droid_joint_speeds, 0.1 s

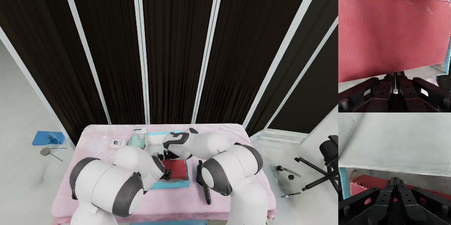R joints 18 22 7 -126 49 149 -66, 509 37 96, -1 46 -89, 5 -89 -46, 2. L joints 1 4 -27 -153 -67 155 -11, 371 34 95, 1 -47 -89, 5 -88 47, 2. Camera -106 48 1165, 70 -2 -71, 0 -100 2

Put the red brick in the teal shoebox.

[-0.02, 0.11, 0.04, 0.02, 0.08, 0.08, -0.11, 1.00, 0.00, 0.18, -0.02, 0.04, -0.19, 0.11, 0.23, 0.98]
